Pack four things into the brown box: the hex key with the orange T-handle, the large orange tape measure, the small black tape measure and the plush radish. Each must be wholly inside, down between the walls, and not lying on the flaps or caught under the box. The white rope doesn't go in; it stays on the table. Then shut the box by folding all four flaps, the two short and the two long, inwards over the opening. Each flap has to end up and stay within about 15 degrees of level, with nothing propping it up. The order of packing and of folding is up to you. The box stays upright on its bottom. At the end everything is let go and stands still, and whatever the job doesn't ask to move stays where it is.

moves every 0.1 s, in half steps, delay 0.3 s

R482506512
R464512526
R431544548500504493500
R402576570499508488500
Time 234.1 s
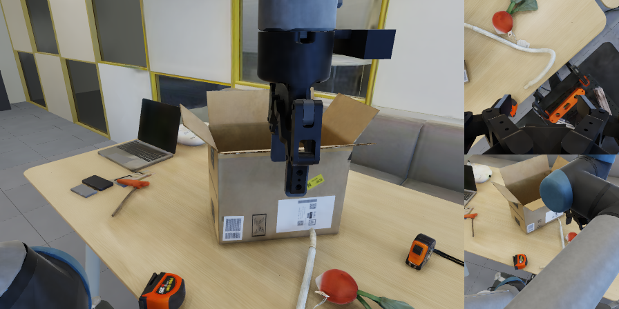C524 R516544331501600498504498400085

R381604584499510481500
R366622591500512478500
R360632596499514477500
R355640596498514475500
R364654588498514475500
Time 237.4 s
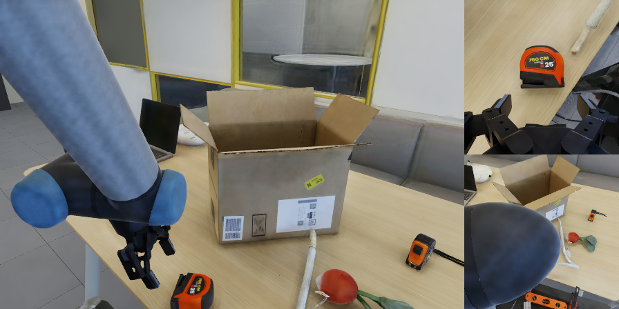C524 R469616369539592494485500401085

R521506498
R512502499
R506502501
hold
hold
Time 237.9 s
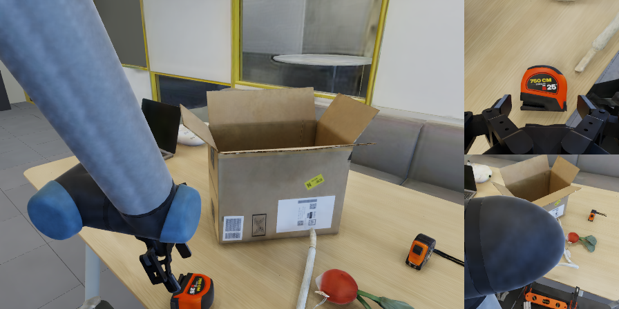C524 R476617368540591495489500401085

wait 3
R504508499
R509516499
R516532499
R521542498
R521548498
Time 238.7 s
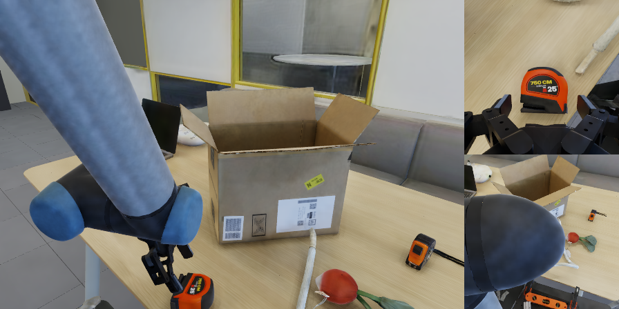C524 R477617368540591495489500401085

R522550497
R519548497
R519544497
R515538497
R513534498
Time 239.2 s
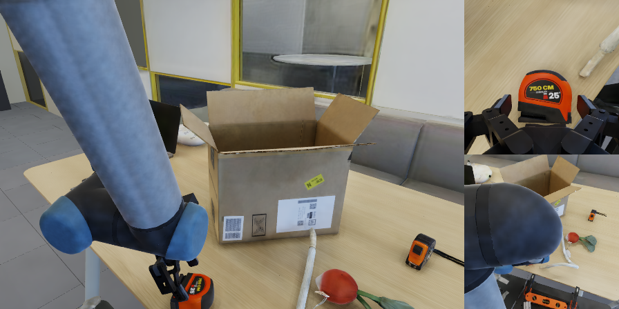C524 R480623368540591496489500401085

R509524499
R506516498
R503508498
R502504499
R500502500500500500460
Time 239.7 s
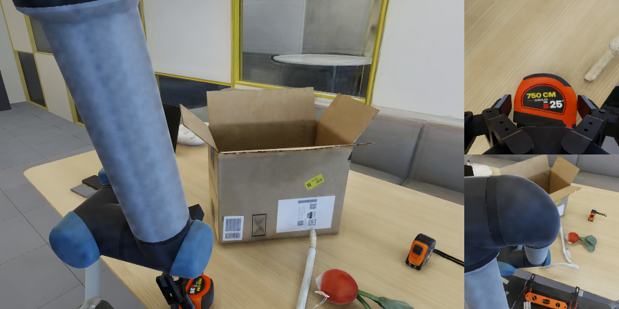C524 R483629368540591496489500401085

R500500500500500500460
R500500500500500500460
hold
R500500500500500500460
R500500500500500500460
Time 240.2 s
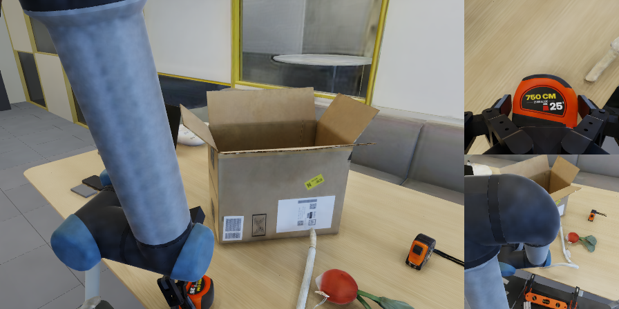C524 R483629368540591495489500401080

R500500500500500500460
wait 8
R498482501
R497466499
R493432500
R491402501
R483362511
